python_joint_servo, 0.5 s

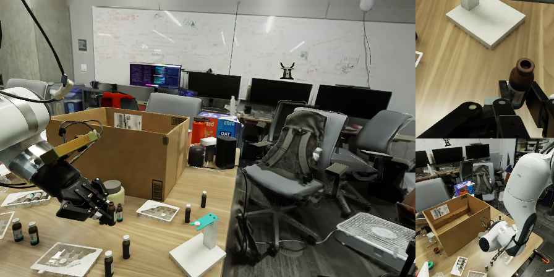R joints 35 22 -12 -144 -64 127 -19, 399 -11 120, 15 -78 -61, -99 -17 -3, 17. Camera 27 -302 449, 95 17 -27, 20 -97 9
arm.servo_j([0.602, 0.379, -0.209, -2.510, -1.125, 2.208, -0.326])
arm.gripper.move(0.017)

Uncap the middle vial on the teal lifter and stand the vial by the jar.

arm.servo_j([0.666, 0.519, -0.115, -2.307, -1.005, 2.127, -0.399])
arm.gripper.move(0.000)
